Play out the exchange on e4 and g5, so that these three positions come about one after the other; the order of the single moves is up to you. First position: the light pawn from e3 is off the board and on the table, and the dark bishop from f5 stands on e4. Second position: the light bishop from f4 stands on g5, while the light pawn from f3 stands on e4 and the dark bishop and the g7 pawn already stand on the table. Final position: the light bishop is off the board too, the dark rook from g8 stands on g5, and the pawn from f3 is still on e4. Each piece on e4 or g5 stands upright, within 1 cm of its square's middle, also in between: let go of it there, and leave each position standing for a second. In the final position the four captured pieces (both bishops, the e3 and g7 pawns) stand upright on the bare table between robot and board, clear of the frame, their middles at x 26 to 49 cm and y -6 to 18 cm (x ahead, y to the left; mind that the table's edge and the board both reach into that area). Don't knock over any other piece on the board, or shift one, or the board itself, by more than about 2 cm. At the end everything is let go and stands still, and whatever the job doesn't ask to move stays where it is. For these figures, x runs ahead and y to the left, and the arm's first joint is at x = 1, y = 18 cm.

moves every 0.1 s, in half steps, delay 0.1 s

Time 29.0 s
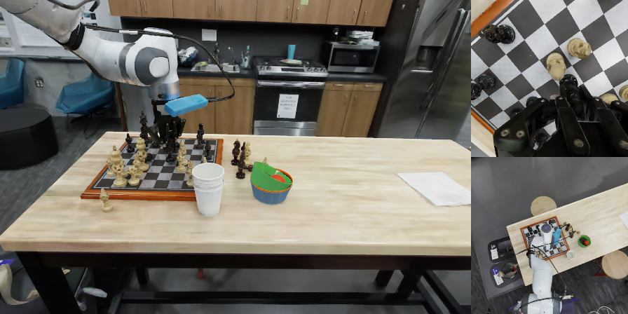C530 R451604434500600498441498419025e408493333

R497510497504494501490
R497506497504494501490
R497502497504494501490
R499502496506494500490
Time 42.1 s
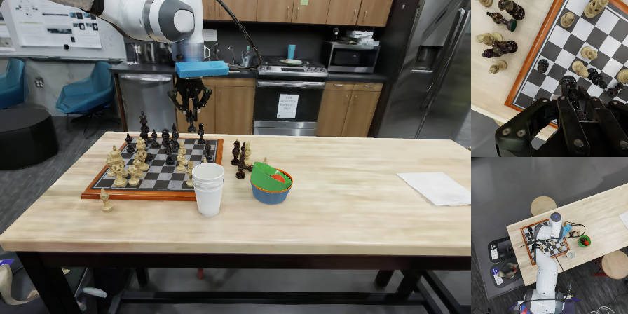C530 R468579437500600498412499453021e412495334

R472500370504490501490
R472504370504490501490
R475508371507490502490
R475510373507490502490
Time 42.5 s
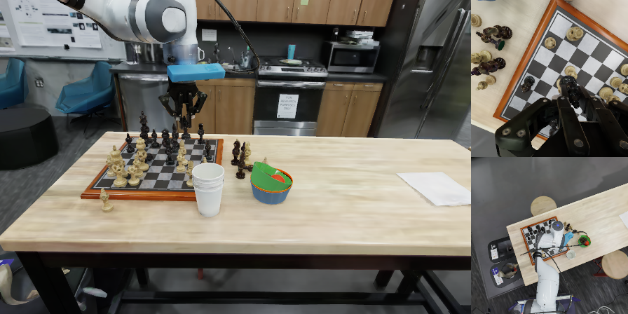C530 R466578422500600497413499451021e408488322

R475516373506490500490
R474522375506490500490
R473526378506490500490
R472536382507490502490
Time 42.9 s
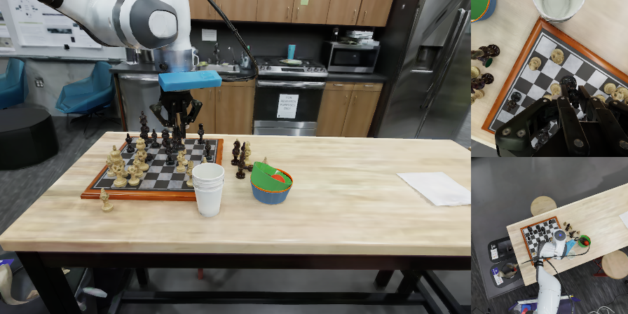C530 R464580408500600497414498449021e404483311

R476544385507490502490
R475550390506490500490
R479562401506490500490
R478574410506490500490
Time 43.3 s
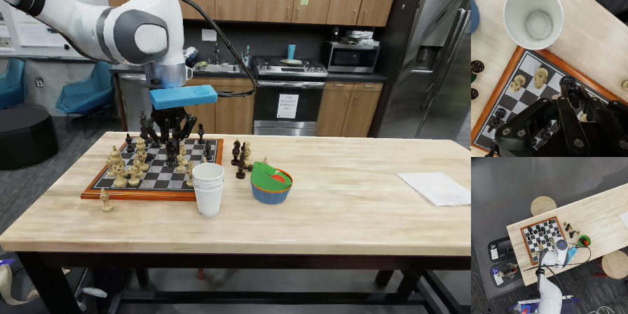C530 R462586394500600496415498447021e401481302

R480578420509492501490
R483582436507492502490
R486574450507492502490
R488566462506492500490
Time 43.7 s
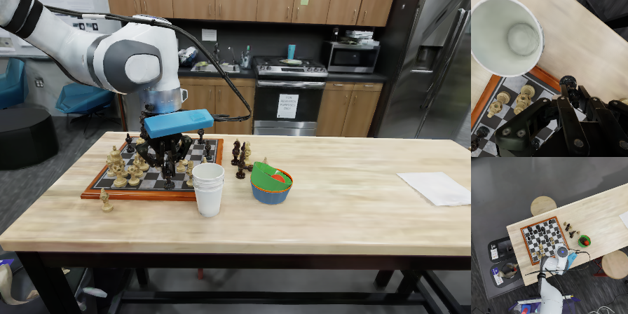C530 R461597386500600497416498445021e400480298

R490556472506494500490
R494550477506494500490
R496542478504494501490
R500534481504494501490
